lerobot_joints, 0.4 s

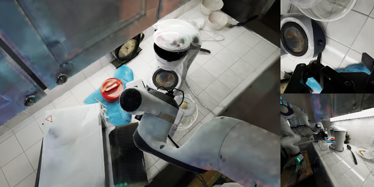R joints -53 -9 57 -137 -23 136 3, 514 -23 112, 14 -37 -92, -31 87 -40, 88. Camera 276 236 907, 34 -31 -89, -68 -73 -1
{"j1.pos": -52.5, "j2.pos": -9.0, "j3.pos": 57.0, "j4.pos": -136.8, "j5.pos": -22.6, "j6.pos": 136.5, "j7.pos": 2.8, "grip.pos": 100}

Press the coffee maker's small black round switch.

{"j1.pos": -51.1, "j2.pos": -12.3, "j3.pos": 56.1, "j4.pos": -138.2, "j5.pos": -19.7, "j6.pos": 135.4, "j7.pos": 1.6, "grip.pos": 100}
